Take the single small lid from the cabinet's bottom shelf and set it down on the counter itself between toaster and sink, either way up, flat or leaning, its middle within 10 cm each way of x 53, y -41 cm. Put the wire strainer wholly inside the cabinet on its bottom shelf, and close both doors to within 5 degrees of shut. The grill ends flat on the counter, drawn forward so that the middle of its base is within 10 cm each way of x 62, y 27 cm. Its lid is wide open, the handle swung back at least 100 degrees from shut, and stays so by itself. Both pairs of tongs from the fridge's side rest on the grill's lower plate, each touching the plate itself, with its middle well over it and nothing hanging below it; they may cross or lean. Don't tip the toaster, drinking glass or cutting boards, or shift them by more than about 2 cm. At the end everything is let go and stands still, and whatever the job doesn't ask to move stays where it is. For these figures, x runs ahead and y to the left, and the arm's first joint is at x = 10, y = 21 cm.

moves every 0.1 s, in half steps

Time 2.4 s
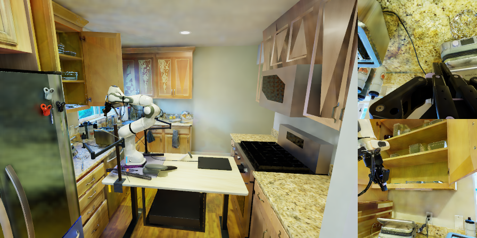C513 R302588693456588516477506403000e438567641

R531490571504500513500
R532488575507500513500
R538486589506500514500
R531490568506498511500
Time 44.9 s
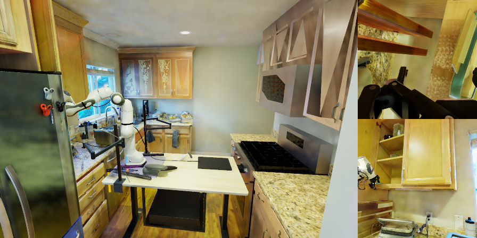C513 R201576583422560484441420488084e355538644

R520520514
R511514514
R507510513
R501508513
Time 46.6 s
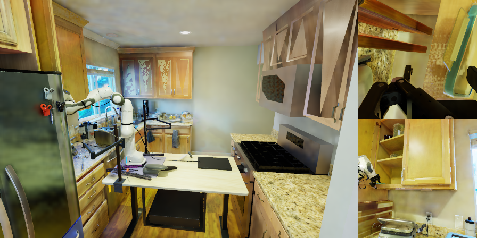C513 R200573585422561486440421490068e355538644

R499480499501498499478
R499480499501498499472
R501482499501500499480
R503486497501500499460
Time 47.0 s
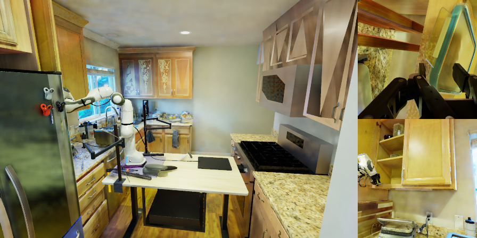C513 R200569585422561486440421490037e355538644

R504490496501500499462
R504494496501498499464
R504496496501498499465
R511470497499500507465
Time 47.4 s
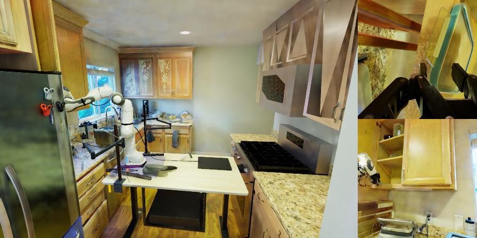C513 R200568585422561486440421489035e356538644

R517444497498504516490
R537416500497504523490
R555398502494506528467
R582384503494504531471
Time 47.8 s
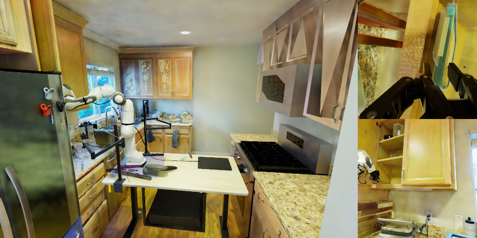C513 R203558585418555486446417491023e360537645

R606382505493502532475
R590414506494502525480
R568450506497502517485
R540480503497502511487
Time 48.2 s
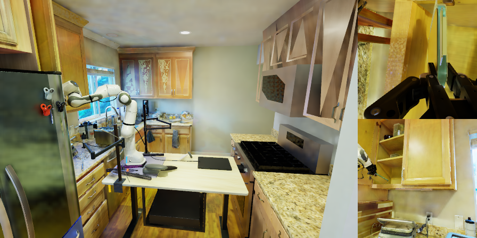C513 R213546586413548487453412492013e371536646

R520490500497500511488
R509490497496500510488
R507484496497500511490
R507482499497500508490
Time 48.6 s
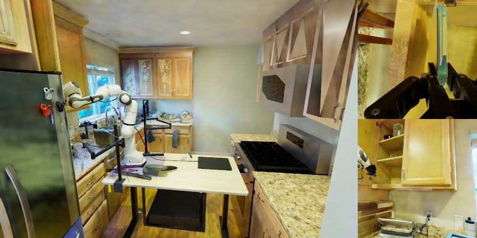C513 R214547585412546486454411493013e373535646

R507484501499500507490
R507488501
R504494501
hold
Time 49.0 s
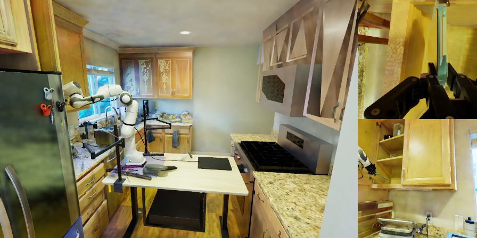C513 R215545586411544486457410493013e375535646

hold
hold
hold
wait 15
R527488504500502497490
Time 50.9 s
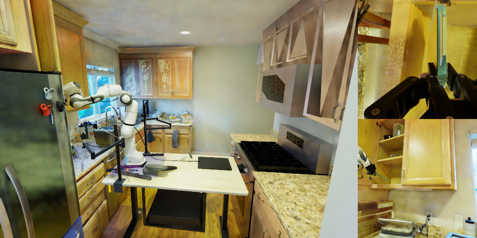C513 R215545586411544486457410493013e375535646

R554480512499506496490
R582472520499508493490
R582480520500508492490
R590482537502510487490
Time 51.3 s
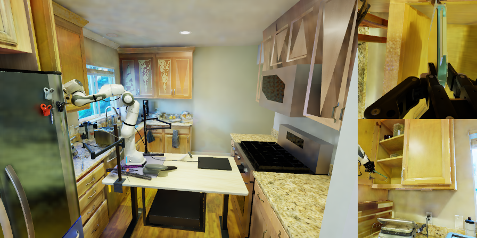C513 R221540586411544488456410496013e380536646

R592488553502514484490
R593486566502514482490
R579492557503510486490
R576494563503510483490
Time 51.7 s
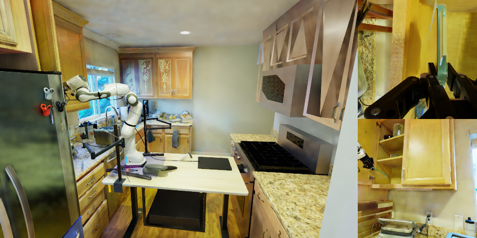C513 R231535593412548494452412499013e389537647

R574498573502512482490
R577496581502512479490
R565498566500508483490
R565498568500508483490
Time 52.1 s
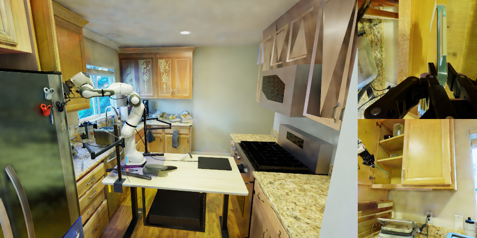C513 R238532603415553500447415503013e395538649

R563500573500508480490
R564500582502510479490
R555500567500506483490
R553500568499506482490
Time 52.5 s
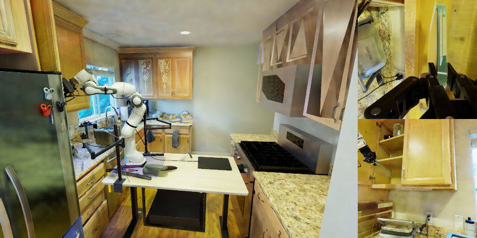C513 R244530614419558505442419507013e400539650

R553502574499506482490
R555502587499508479490
R546502570499504482490
R546504572499504482490
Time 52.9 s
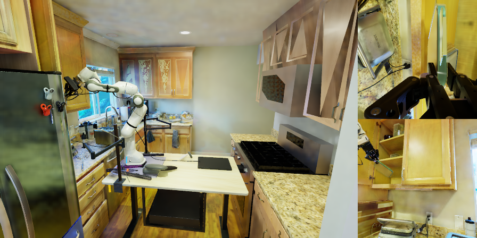C513 R249529625423563509438422511013e403540651

R546506575499506482490
R547508588497506480490
R542506571497504483490
R542508574497504483490
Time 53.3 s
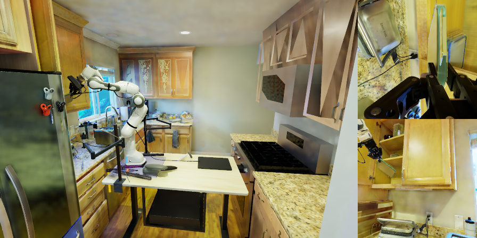C513 R253529636427567512434426515013e404541652

R543510578497504483490
R545512588497506480490
R539512571497504483490
R538512572497504483490
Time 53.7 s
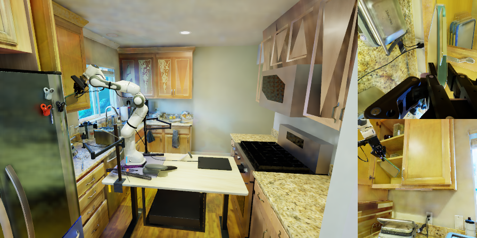C513 R256529648432571515431430518013e405541653

R539516577497502483490
R542518588496504482490
R538516570496502484490
R538516570496502484490
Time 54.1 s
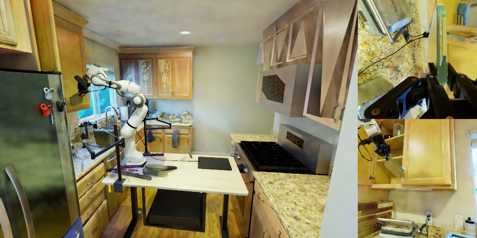C513 R259530660436575518429434522013e406541653

R538518572496502484490
R539522582494502483490
R535520567496500484490
R533522568496500484490
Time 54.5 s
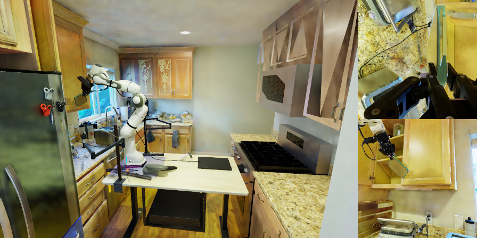C513 R262531672440578520427437525013e406541654

R533524571496500484490
R533526582494502483490
R528522565494500486490
R525524568494500486490
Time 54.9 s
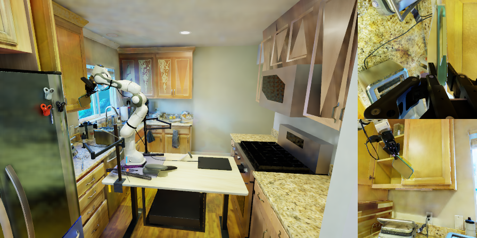C513 R266533683444580521425440528013e405541654

R524526569494500486490
R526530581496500484490
R522526565494498486490
R524528567494500486490
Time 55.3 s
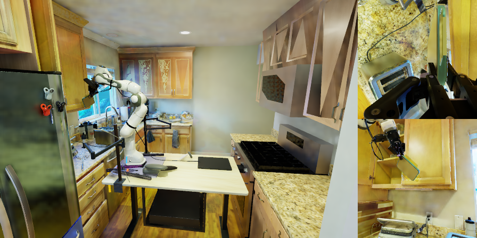C513 R268536695448582522424443531013e404541655

R524530569494500486490
R525532579494500486490
R521528564494498486490
R522530565494498486490
